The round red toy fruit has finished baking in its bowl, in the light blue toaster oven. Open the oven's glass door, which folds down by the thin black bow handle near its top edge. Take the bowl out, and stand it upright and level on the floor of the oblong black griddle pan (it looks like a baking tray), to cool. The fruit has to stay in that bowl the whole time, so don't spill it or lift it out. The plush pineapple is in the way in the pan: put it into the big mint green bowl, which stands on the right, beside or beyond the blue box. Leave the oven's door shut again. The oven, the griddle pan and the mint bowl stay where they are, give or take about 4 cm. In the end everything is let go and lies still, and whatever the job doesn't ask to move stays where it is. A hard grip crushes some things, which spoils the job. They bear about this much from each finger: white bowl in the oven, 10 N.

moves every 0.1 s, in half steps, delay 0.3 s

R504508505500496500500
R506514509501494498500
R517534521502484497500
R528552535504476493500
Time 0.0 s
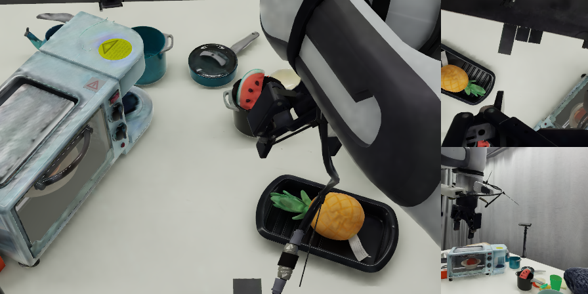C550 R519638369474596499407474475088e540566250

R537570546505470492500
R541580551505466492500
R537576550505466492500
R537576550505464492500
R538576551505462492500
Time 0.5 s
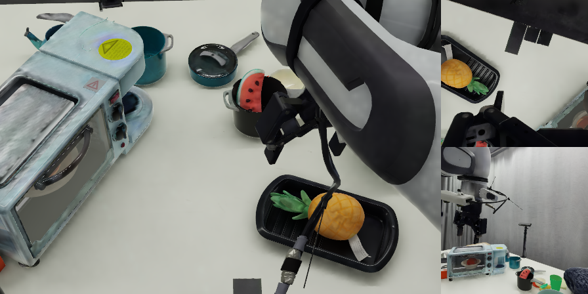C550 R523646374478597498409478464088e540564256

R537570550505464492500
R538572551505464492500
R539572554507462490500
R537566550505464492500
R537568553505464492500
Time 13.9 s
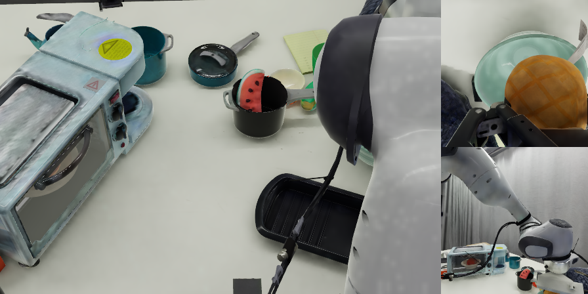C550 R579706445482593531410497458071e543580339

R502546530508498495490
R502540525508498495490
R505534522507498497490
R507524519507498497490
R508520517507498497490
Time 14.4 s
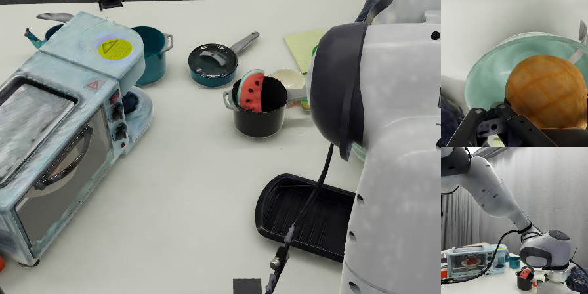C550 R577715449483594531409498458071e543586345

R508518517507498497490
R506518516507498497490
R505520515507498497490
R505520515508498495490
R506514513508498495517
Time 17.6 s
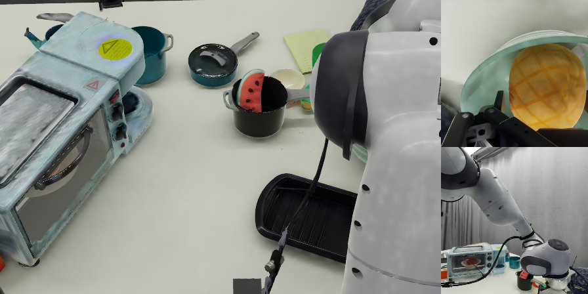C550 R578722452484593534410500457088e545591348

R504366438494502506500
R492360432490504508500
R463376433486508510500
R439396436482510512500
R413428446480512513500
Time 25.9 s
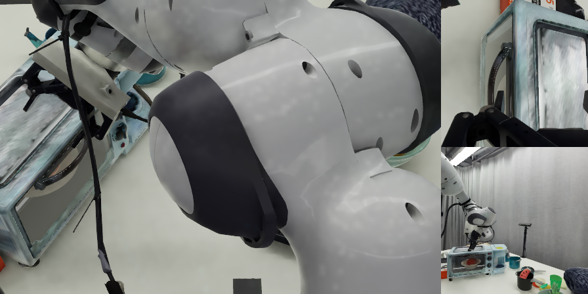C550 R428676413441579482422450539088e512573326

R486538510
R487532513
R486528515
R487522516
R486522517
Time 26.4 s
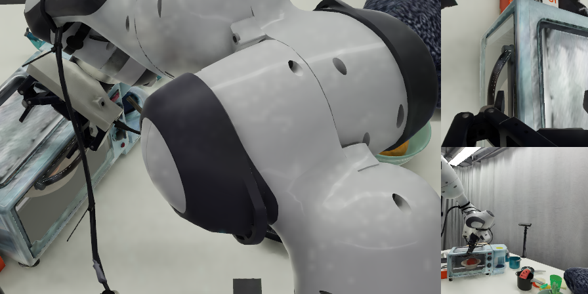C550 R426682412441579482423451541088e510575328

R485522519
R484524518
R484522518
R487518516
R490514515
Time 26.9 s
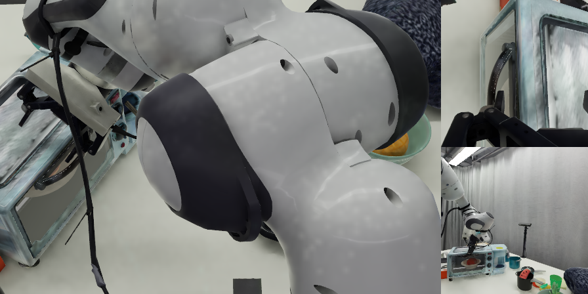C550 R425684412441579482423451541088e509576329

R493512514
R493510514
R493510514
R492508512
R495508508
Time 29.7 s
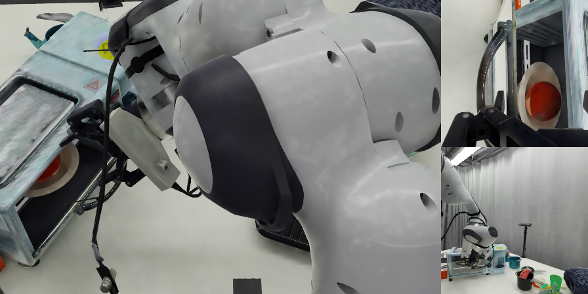C550 R441695407421560495441425531088e517574329

R533546471510496525500
R532560476512496529500
R524550482508496524500
R519564486510498525500
R513570492512498529500
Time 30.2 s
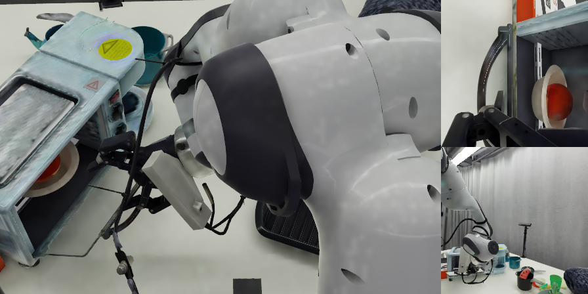C550 R448703402414550498451416524088e520576333

R505566496512498529500
R502562501509498527500
R497540508507498519500
R494518513503500514500
R491500513502500508500
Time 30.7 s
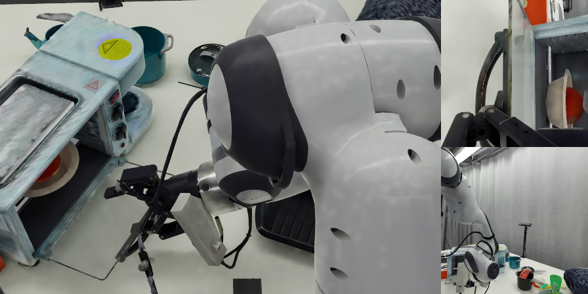C550 R451716398408538500463409518088e522583342

R492492512502500508500
R510484499501498506500
R528478490501498506500
R552466479
R571452465
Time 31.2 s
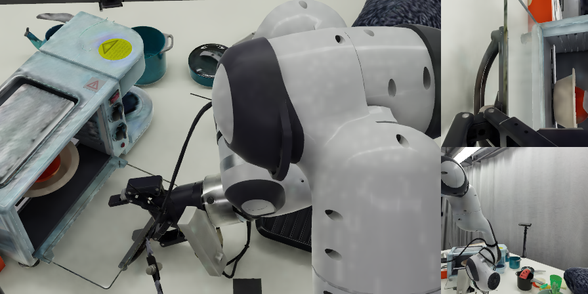C550 R451718399406535501466408517088e524588346

R576428471508500495500
R571408482514502490500
R558388495518504483500
R551380502522504476500
R530404510520504477460
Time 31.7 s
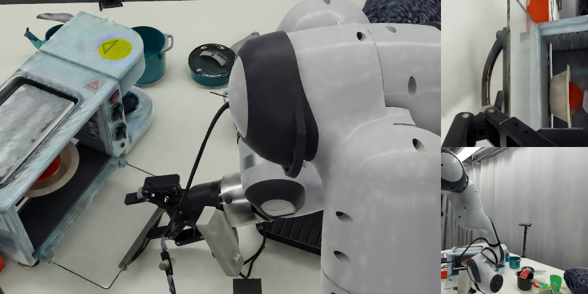C550 R461713399406535504466407515088e527583342

R509430515513502480460
R476470522505500484460
R450502532499500490460
R445520536497500493466
R438530548496502495477
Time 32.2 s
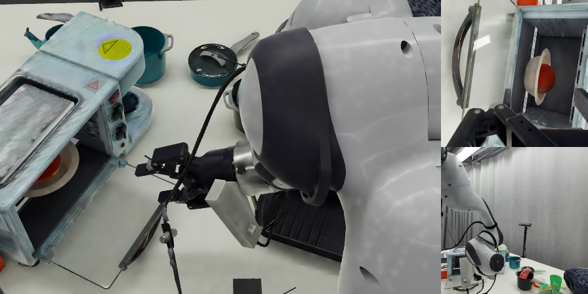C550 R465698404410542512458409504069e528572330

R434538557495502497487
R432542563495502497500
R446536553494502498500
R450534551494502498500
R458530546495502497500
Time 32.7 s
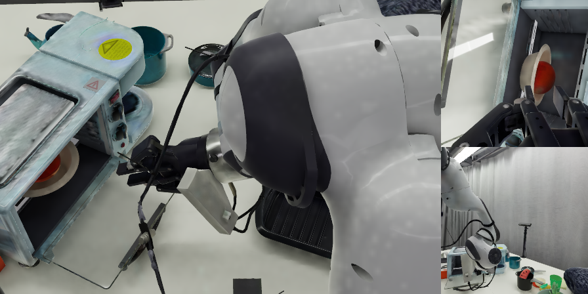C550 R454700411411544512455410502030e524575333

R462526544495504497500
R465522539495504497500
R469518532495502497500
R474516529
R483514522
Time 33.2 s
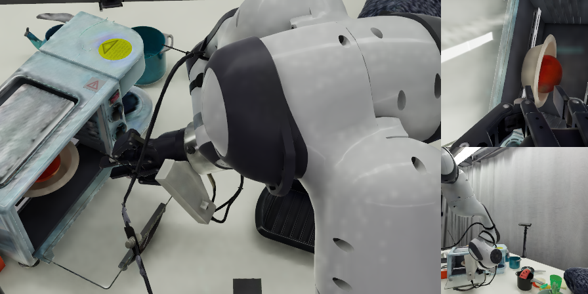C550 R447704417411545511455411502030e521580339

R485514519
R484514518
R484514518
R481514519
R485512516
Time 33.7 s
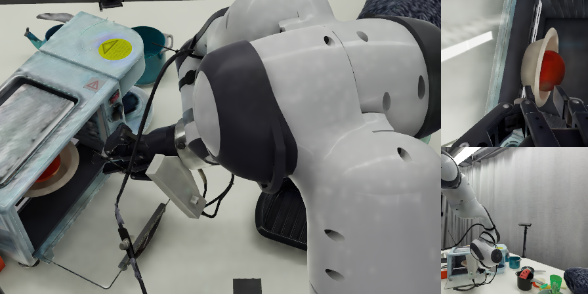C550 R443705420411545511455411502030e519583341

R488510511
R492510509
R495508508
R496508507
R496506507
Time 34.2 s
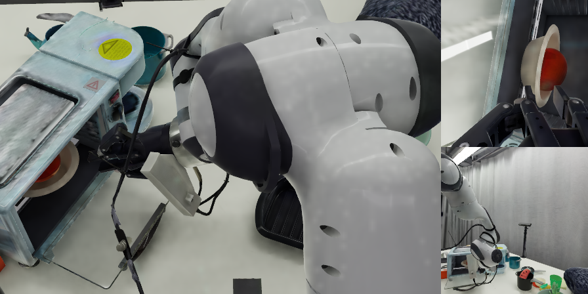C550 R441706422411545511455411502030e518585343

R497506505
R498504503
hold
hold
hold
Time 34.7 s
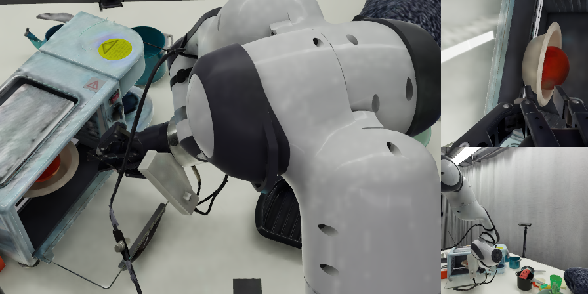C550 R441707423412546512455411504030e518585343

hold
hold
hold
hold
hold
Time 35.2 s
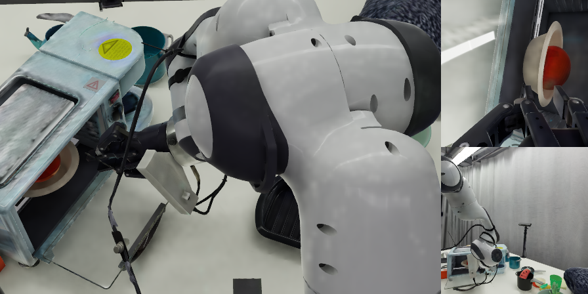C550 R441707423412546511454411504030e517586343

R487506498
R473514497
R461520498
R448526499
R447526504
R450524508
R455522511502504504500
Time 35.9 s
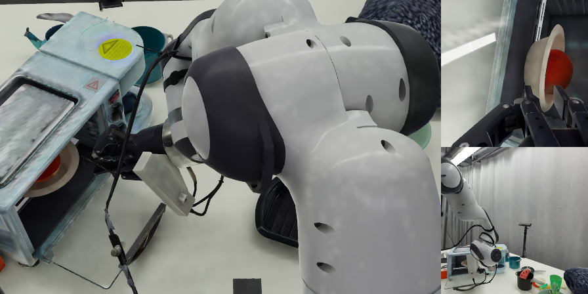C550 R438709422412547510454412504030e516587344

R461518513502506504500
R471514512502504504500
R475512510
R477510509
R477510509
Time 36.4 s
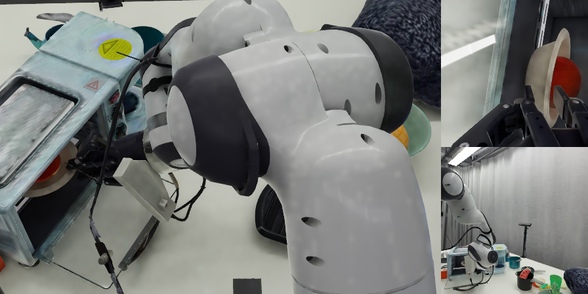C550 R430713422412546510454411505030e513591346

R480508509
R484506506
R490504505
R492502505
R492500505
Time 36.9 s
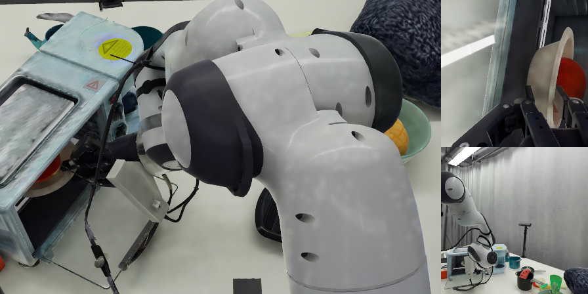C550 R427714423412546509454411505030e512593347

R493500503504502501489
R494500501503502499489
R497500501503500499493
hold
hold
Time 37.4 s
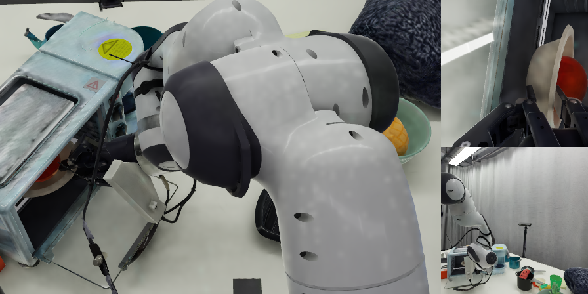C550 R426715424412546511455411505018e511593348

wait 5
R502496501499500504500
R502490504502500508500
R502486504501500513500
R502482504502500516500
R502484501500498514500
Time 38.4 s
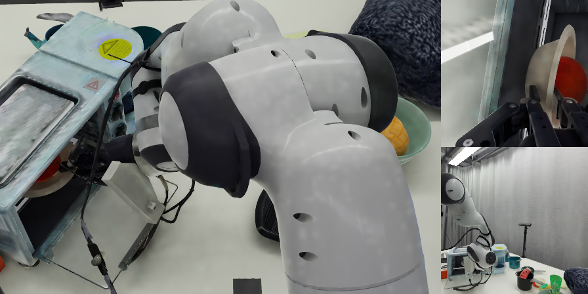C550 R426715424412545512455411504019e511594348

R501488498500498512500
R499488497499498509500
R498488496499498509500
R496488495499498509500
R499492497500498507500
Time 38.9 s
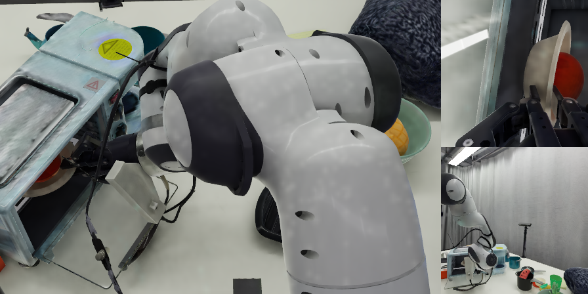C550 R427714425410542513458409504019e512594348

R501496498
hold
hold
hold
hold
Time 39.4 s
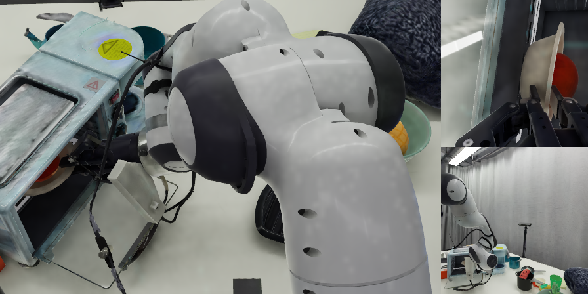C550 R426712425409539512461408503019e513594349

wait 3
R501506498500500493500
R499512497499500487500
R499516497498500482500
R498520496497500479500
R495518497497500479500
R493516500496502481500
R496510502496502483500
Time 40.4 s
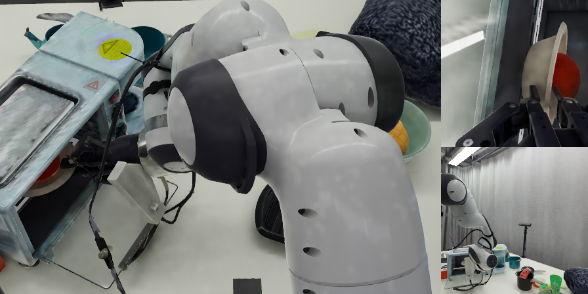C550 R426714424410542512458409503019e512594349

R499506502496502488500
R502504504495502490500
R504502505495502490500
R504502505497502491500
R504502505497500491500
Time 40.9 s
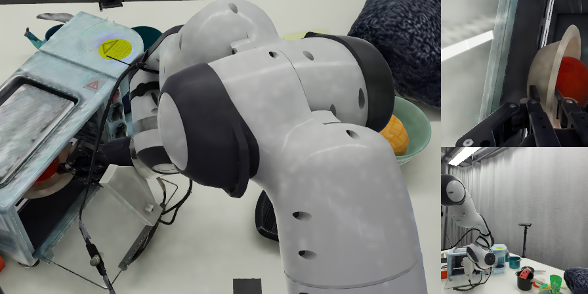C550 R425716423412546512454411503019e510594348

R502500501498500492500
R502498501499500494500
hold
hold
R504500498
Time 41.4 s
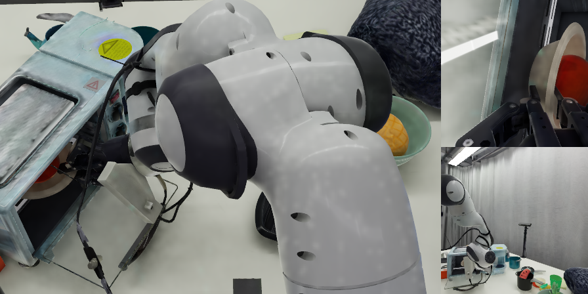C550 R425716424414549512451413504019e510594348

R504502498
R502502497
R502502497
R501502496
R501502496
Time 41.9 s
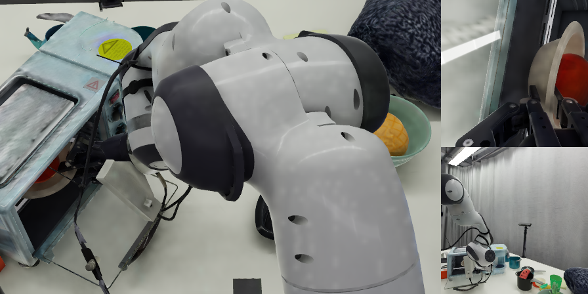C550 R425716424414550512450413504019e509594347

R501500496499500504500
R499496497501500510500
R498494499502500516500
R499490502502500518500
R501486506504500519500
R503484507504500517500
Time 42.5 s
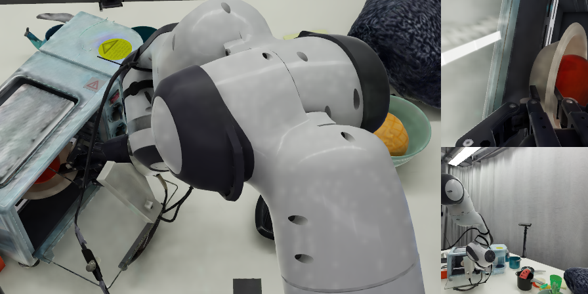C550 R425716423414549511451413505019e509594347

R502482508505502515500
R500480507505502515500
R498482506506502513500
R498484503505500510500
R498486503505500510500
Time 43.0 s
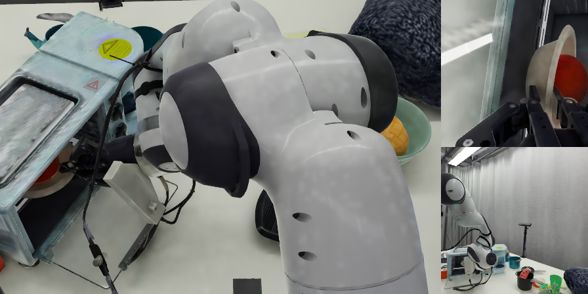C550 R426714423411544511456410505019e511594348

R498488503503502509500
R498488503505502508500
R498488503505502508500
R498490503505500508500
R498492503503500507500
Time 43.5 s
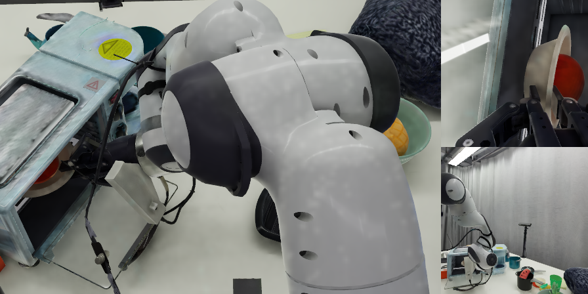C550 R426714423410543511458410505019e512594348

R499496502
hold
R497504501
R497504501
R497504501
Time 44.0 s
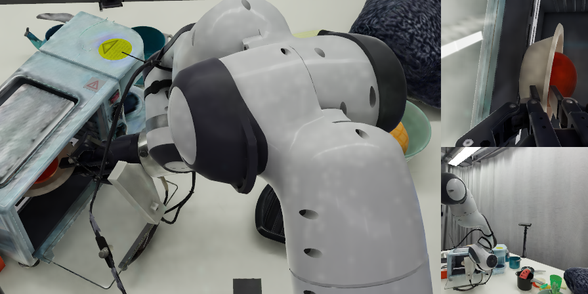C550 R426712424409539512461408503019e513594349

R499504502
R499504502
R499504502
R499504502
hold
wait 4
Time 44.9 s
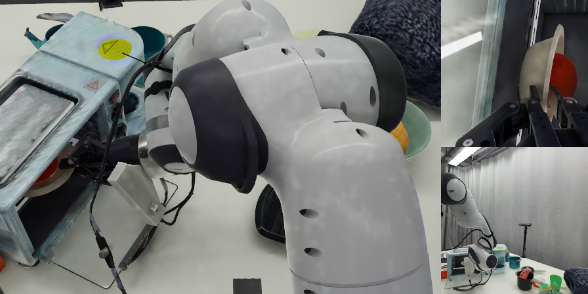C550 R426712424409539512461408503019e513594349

R501506503500500493500
R502512501500500488500
R502518501498500484500
R503522499499500480500
R500524500498500482500
R500522500498500484500
R502522501497500486500
R503524502496502488500
R505520503496502488500
R505516503497500491500
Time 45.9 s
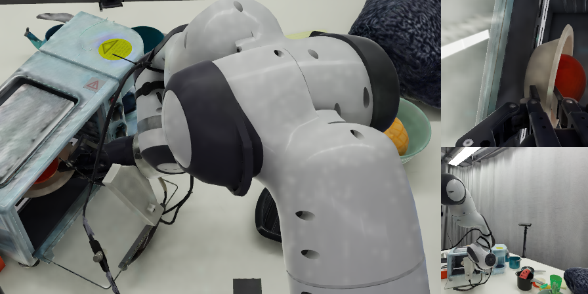C550 R425715423411544513456410502019e511594348

R505512503497500491500
R505510503497500491500
R506510502497500491500
R504508501497500493500
R503506499
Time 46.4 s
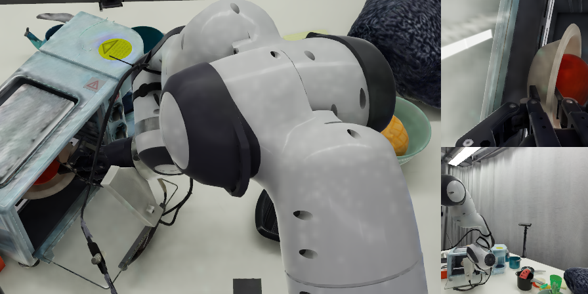C550 R425716424412545513455411502019e511595348

hold
hold
hold
hold
hold
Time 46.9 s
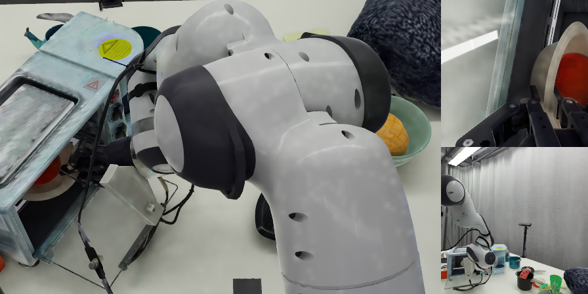C550 R426717424413548512452412503019e510595348

hold
R497498501
R493496500503500499500
R490496501
R488496500504500501500
R490496501
R494496501
R496494502
R496490502505502503500
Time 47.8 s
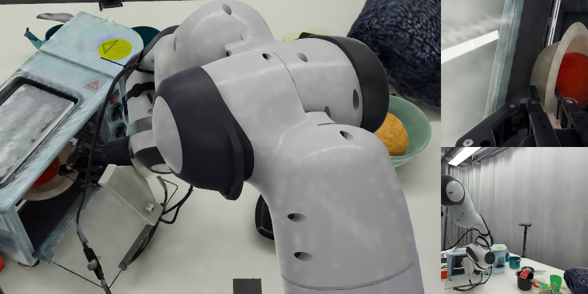C550 R425717424413548512452413503019e509595348

R496486502504502505500
R496482502503502507500
R496478502502502511500
R496474502502502516500
R496474502502502516500
R499476502501502513500
R499478502502502511500
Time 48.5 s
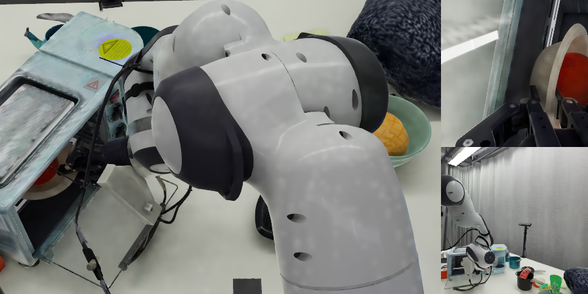C550 R424717424413548512452412503019e509595348

R498480499502500511500
R498480499502500511500
R498480499502500511500
R500484500502502508500
R501490498503500507500
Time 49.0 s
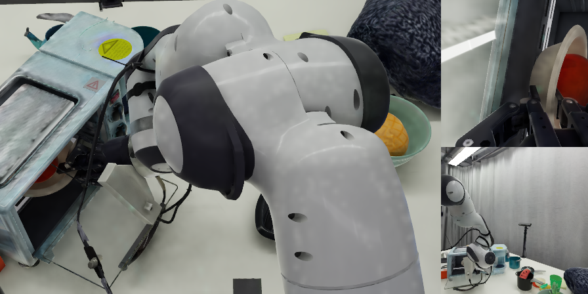C550 R424716424412546512454411503019e510595348

R501494496
R500498493
R499498494
R499500497
R499498497
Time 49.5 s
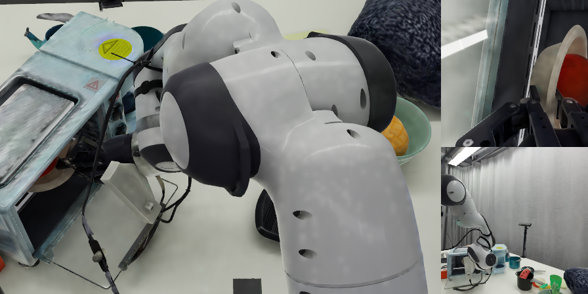C550 R424714424410542512458409503019e511594348

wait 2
R510494495
R518488490
R530484486
R539480480
R554478473
R565480466
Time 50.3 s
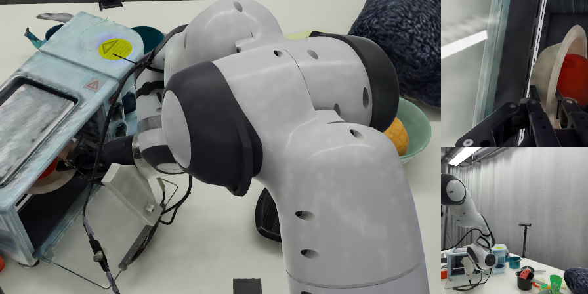C550 R425714423410542512458409502019e512594348

R574480460
R582482455
R585480453498502496500
R588480452499502494500
R592478455497506493500
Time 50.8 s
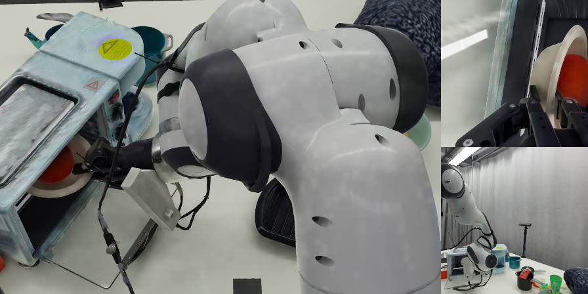C550 R435711419410542513458409503019e516588345

R593476456495508492500
R571480465497506493500
R573480469495510492500
R576480471495512492500
R566484479495512492500
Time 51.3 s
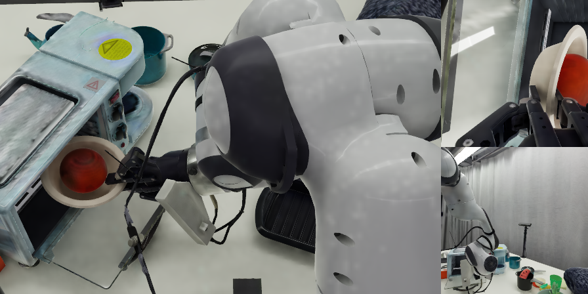C550 R451709412412545517456411506019e522581339

R576484483495516492500
R584486485495520492500
R573488490495518492500
R582490491497520491500
R588492493497520491500
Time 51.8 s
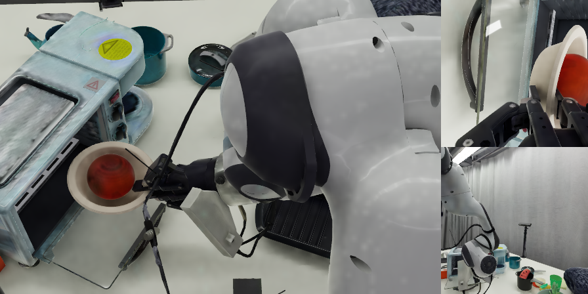C550 R465707407415548523454412512019e526574332

R577492495497518491500
R584494495497520491500
R590494497497522491500
R580494497498520492500
R585494498498520492500
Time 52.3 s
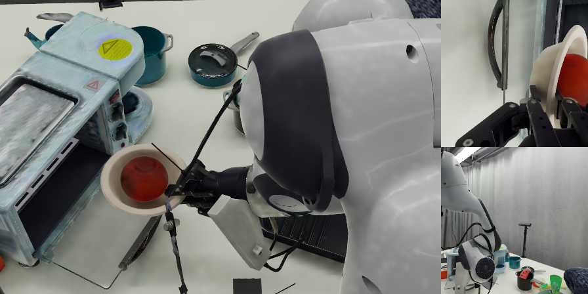C550 R477706404419551530453414519019e529571327

R590494497498522492500
R581494500498518492500
R587494499498520492500
R594494499498522492500
R582494499498518492500
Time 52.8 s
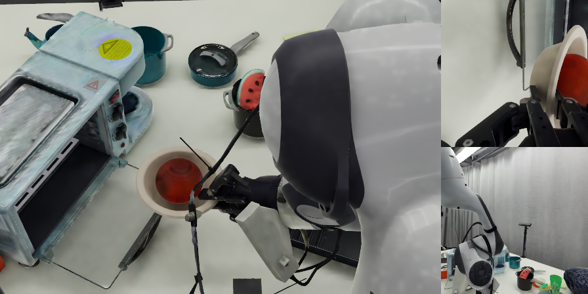C550 R492707402425553538454415526019e532568322

R588494500498520492500
R594496499498520492500
R581496500498518492500
R587496499498518492500
R594498499497520491500
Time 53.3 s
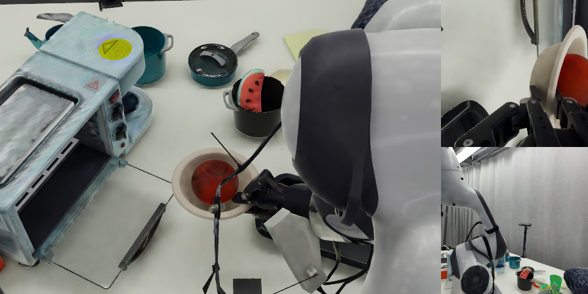C550 R508707400431556547456417534019e536566318

R579496499498516492500
R587498499497516493500
R593500496497518493500
R578500498497514493500
R584502495495514492500
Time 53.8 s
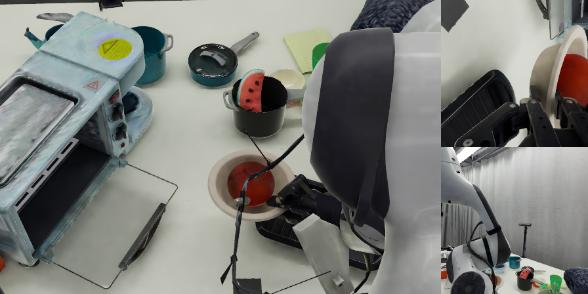C550 R521707399438557553458418539019e538565316

R589504496497512491500
R573502498495508492500
R580506497495510492500
R582508496495510492500
R570508498497508493500
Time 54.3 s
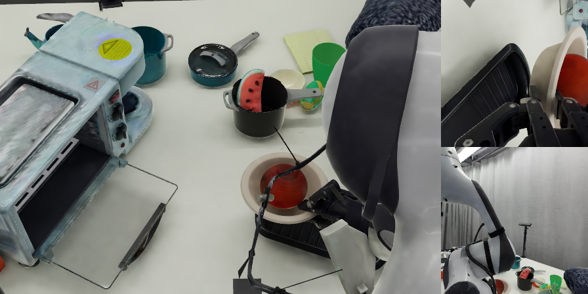C550 R534708397444559559461419544019e541565314

R568516499495508492500
R562522500495506492500
R553526499494504494500
R545534501496502495500
R537536505496500495500
